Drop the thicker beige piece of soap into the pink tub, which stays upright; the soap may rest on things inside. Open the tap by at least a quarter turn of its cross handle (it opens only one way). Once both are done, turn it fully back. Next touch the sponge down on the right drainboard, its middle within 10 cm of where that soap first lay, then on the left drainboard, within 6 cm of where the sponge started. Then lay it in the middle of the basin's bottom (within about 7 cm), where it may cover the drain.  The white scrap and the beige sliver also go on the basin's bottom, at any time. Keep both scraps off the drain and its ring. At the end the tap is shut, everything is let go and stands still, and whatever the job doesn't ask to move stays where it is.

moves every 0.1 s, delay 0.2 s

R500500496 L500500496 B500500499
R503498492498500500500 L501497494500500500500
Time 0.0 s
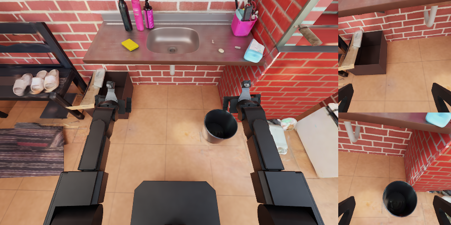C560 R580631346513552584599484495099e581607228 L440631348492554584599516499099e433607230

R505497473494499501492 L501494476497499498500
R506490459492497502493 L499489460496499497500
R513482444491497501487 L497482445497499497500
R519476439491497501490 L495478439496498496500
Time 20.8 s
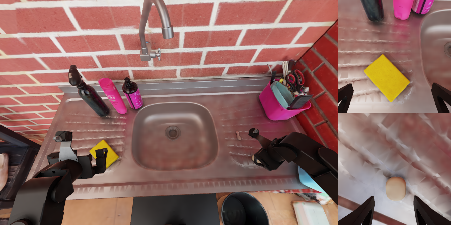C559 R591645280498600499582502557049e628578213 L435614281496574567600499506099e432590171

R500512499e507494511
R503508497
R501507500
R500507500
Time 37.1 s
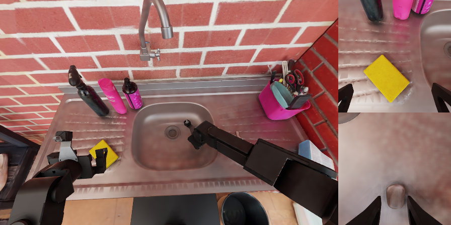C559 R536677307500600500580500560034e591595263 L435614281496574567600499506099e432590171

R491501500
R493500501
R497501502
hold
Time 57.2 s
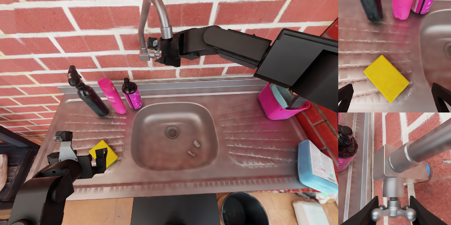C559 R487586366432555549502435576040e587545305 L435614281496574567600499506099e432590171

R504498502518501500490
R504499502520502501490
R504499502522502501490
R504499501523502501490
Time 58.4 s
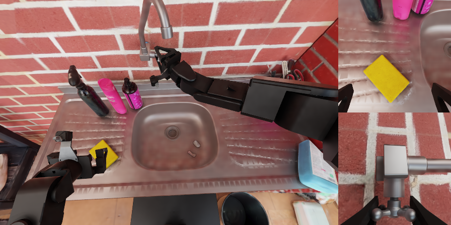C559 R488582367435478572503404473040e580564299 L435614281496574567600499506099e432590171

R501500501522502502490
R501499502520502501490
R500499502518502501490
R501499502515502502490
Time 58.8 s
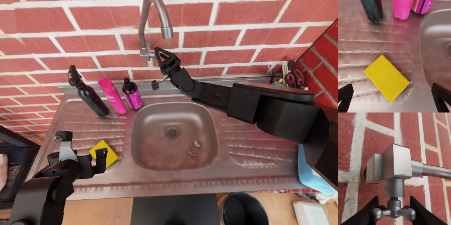C559 R488581367435453560503419441040e570567299 L435614281496574567600499506099e432590171

R501500502513502502490
R500500502507501500490
R500501503
R501499502
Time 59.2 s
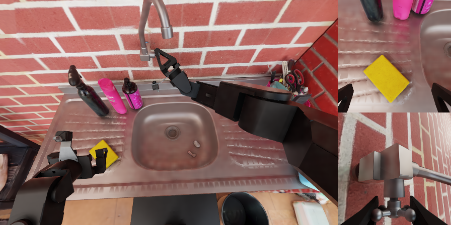C559 R488580366437441551504432427040e561567300 L435614281496574567600499506099e432590171

R501499501
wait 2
R502499502
R502500502
R502500501
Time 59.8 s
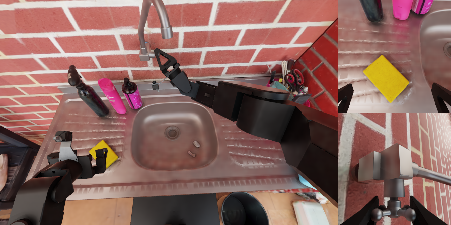C559 R488580366437442551504432427040e560567300 L435614281496574567600499506099e432590171

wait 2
R502500502
R502500501
R502501502494500500490
R502502502488500500490
R500501501485499499490
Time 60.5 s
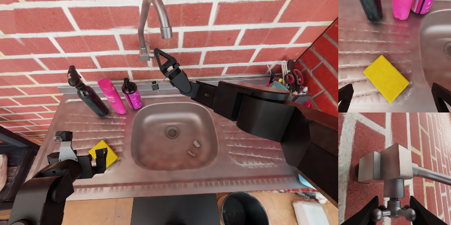C559 R487580366438443553505429430040e563568300 L435614281496574567600499506099e432590171

R500500500482498499490
R501500500479499499490
R501501500477499499490
R501501500476498498490
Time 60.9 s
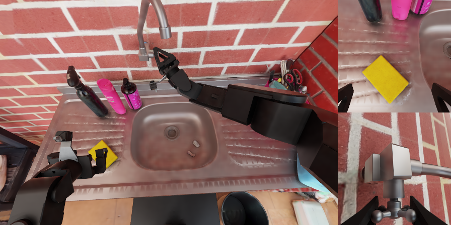C559 R487581367437460566506412453040e573567299 L435614281496574567600499506099e432590171

R501501500474498498490
R502502500473498498490
R502502500472497498490
R502502500472497498490e516488501
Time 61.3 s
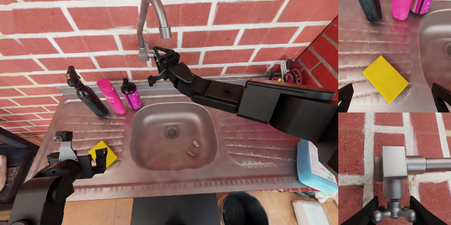C559 R486583367435490576507400493040e582563299 L435614281496574567600499506099e432590171

R502502500473498498490e511489502
R503501500473499499490
R502502499474499499490
R502500500477499499490
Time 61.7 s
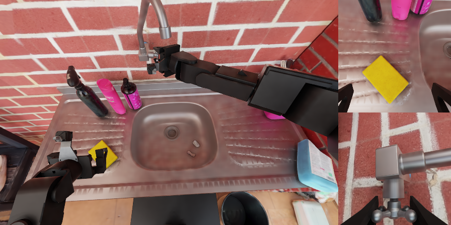C559 R486585367432525569504408538040e587557301 L435614281496574567600499506099e432590171

R502501501478499499490
R503502501480499498490
R502502501482499498490
R499502500484499499490
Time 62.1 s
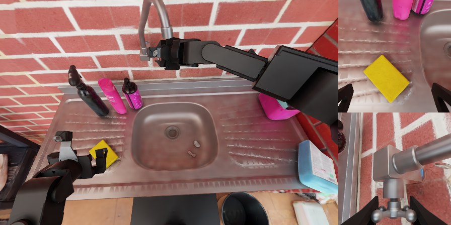C559 R487586366431548554503428569040e587551303 L435614281496574567600499507099e432590171

R500502502488500498490
R499502502494500499490
R498501500
R499501501499500501525
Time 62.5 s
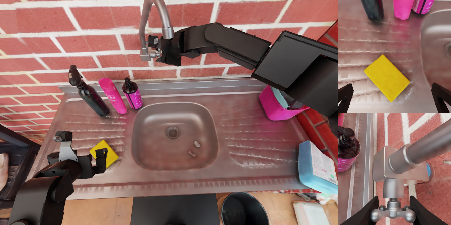C559 R488586366432559544501441581040e586547305 L435614281496574567600499506099e432590171

R499501501499500500525
R499501502500501500518
R499501502e498505499
R499501501 Le504503501
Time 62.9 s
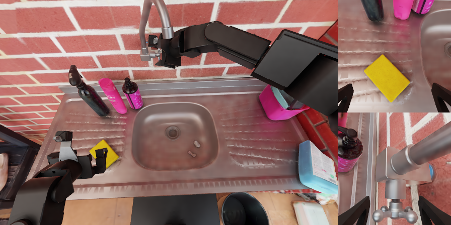C559 R488587365431559542500442581063e586547305 L435614281496574567600499506099e432590171

Le504503501
R500503501 L498500500
R500502501
hold
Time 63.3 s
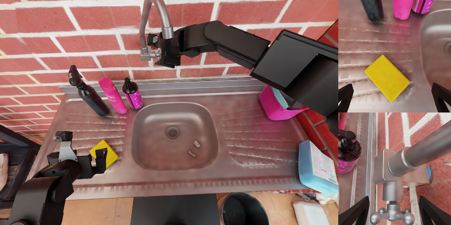C559 R487586366431558543502442582063e585547305 L435614281496574567600500506099e432590171

hold
hold
hold
hold
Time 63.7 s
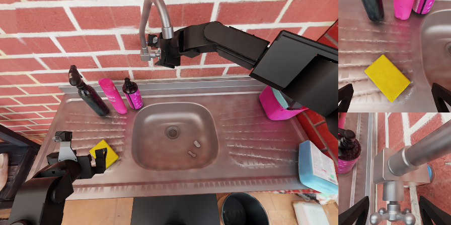C559 R487586366431558543502442581063e585548305 L435614281496574567600499507099e432589171

R502499498 L500501501499503500500
R505497497 L499502502499505500500
R513490492 L496504504500512501500
R520483487 L493508504500519501500
R530479484 L487513502498522503500
R535480485500502501500 L487517499497523503500
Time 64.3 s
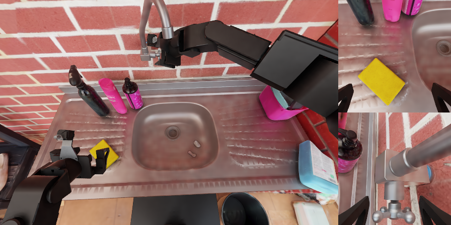C559 R489584363431559543501442582063e589548303 L437614284510572569599497489099e423586173

R539482482498505505500 L487518498497524502500
R540485478497506508500 L486518498497524502500
R546490477497508508500 L485519499497523503500
R546488477497508508500 L487518501497523502500
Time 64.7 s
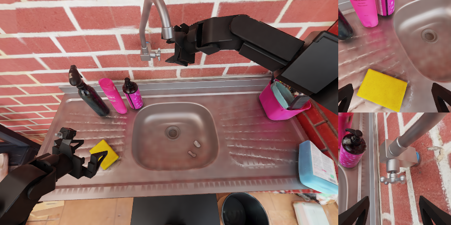C559 R503577357431556546510445583063e602548296 L435617285534571562588499453099e403577180

R544486475496508508500 L490516504497524501500
R544486476496508508500e539507461 L489515506498523501500
R543488476497507508500e537506460 L489515505498523501500
R542489477497508508500 L488516504498523502500
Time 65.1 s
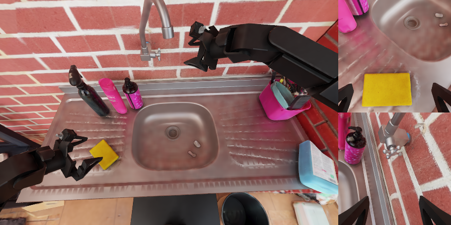C559 R520573350431551551526452583063e618551284 L433621285554571546566498425099e388568193

R536490480498507505500 L487515506498523502500
R528490483498505504500 L487514507499523502500
R516493488499502503500 L487513507499523501500
R511496492 L489511507498522500500
